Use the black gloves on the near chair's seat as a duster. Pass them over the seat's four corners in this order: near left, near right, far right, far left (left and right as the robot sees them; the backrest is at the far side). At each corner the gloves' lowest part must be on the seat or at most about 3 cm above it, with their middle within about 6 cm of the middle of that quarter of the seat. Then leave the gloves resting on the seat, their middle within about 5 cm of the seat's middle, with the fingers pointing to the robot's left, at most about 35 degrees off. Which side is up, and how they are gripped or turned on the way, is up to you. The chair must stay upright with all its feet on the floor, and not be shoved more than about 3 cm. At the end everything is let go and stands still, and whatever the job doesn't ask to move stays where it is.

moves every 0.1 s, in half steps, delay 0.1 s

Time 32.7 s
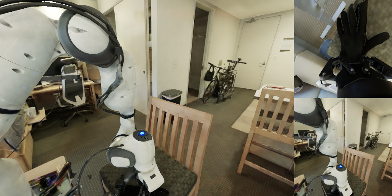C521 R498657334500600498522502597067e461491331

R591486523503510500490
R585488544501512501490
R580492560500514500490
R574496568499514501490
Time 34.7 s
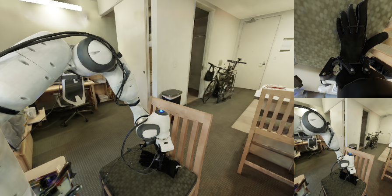C521 R514658384500600501549500587067e447503357

R436482552497514500490
R432482553497514500490
R429482556499516499490
R429482556500516500490
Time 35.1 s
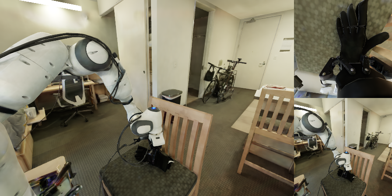C521 R504658394500600500553500585067e441503361

R429482556500516500490
R432482550500514500490
R435482545497514500490
R444482518497514500490
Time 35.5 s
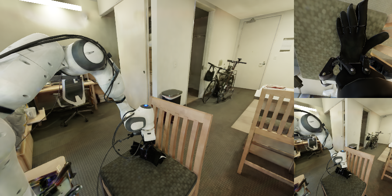C521 R494658403500600500557500582067e434503365

R452482494497512500490
R471482453499514501490
R484480423500514500490
R493480399500514500490
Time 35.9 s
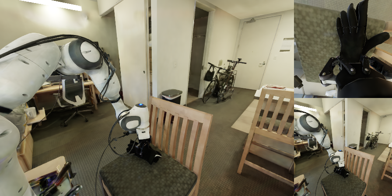C521 R489658402501600500560500580067e431502365

R495480389500512503490
R496480388500510503490
R498480389503510503490
R496480420503506503490
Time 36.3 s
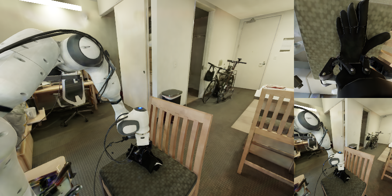C521 R490658388501600498565500576067e434499362

R494480427503506503490
R494480436503506503490
R494480439
R494480454
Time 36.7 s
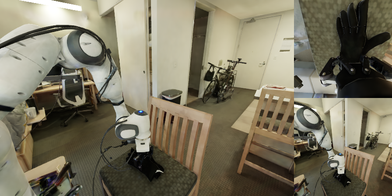C521 R491658378501600498567501574067e438496359

R495482459
R496484463
R496486466
R496486466
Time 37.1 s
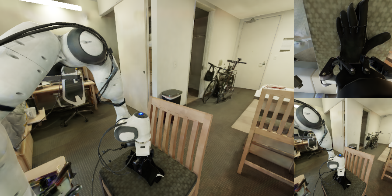C521 R491658374500600499568501574066e441495357

R498488467
R497488473
R496488471
R497490470
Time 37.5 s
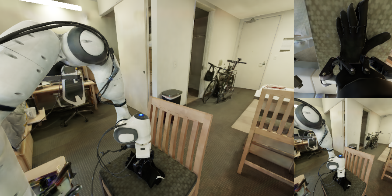C521 R491658371500600499568501574066e442495355

R496490469
R496490471
R496490474
R495490480
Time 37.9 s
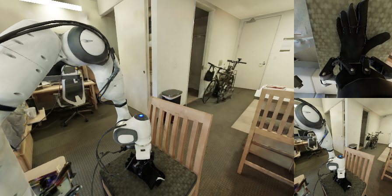C521 R491658370500600499568501574066e443495354

R495490483
R495490483
R495490483
R495490486
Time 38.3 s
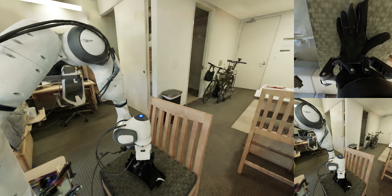C521 R491658369500600499568501574066e444494353

R498492491
R500492500
R501492507
R501492510
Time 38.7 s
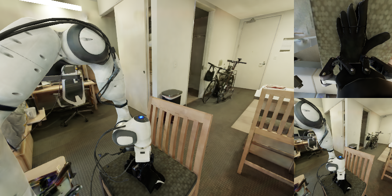C521 R490658366499600499568501573066e445494352

R502492511
R502492509
R504494504
R503498503
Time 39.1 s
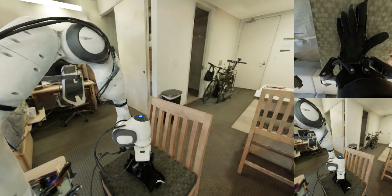C521 R490657367500600500568500574066e444493352

hold
hold
hold
hold
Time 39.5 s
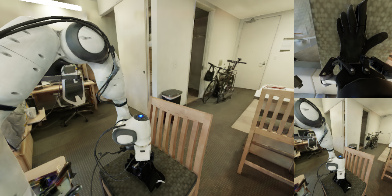C521 R491657368500600500568500574066e444493352

hold
R499502499499502499521
R499502499499502499521
R500500500499502499521
R501500499499502499514
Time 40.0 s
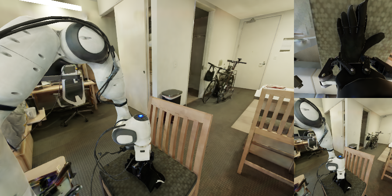C521 R490657368500600500568500574082e444493352

R503482497499502499505
R503464497
R500432497
R496406501
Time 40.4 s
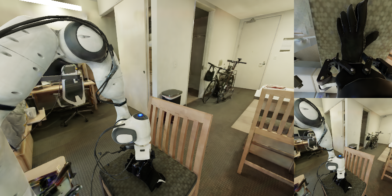C521 R492654367502600499568499573087e441490352

R489386502
R484374501503500506500
R482392498501500507500
R481414493501500507500
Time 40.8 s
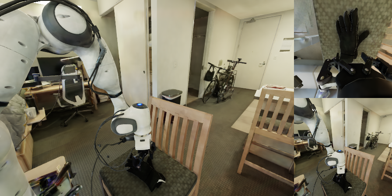C521 R493638369503600500568498573087e433481348

R482448492500500506500
R486472491
R489488491
R492496494497498505500
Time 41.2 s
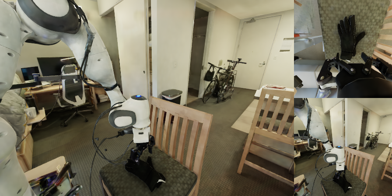C521 R491632368502600501569498572087e429475344

R496496496
R497496497
R500494500
R501494501
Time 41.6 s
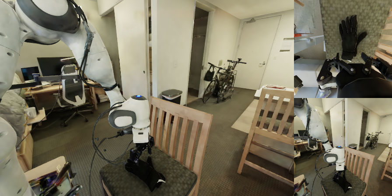C521 R490632367500600499568500573087e429475344

R501496504
hold
hold
hold
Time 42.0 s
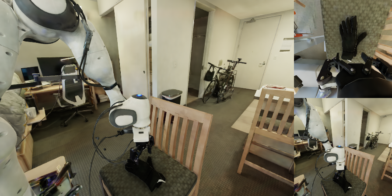C521 R490632368500600500568500573087e428474343

hold
hold
hold
hold
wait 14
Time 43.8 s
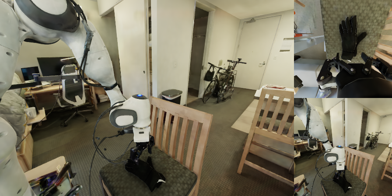C521 R491632368500600500568501573087e429475343

done
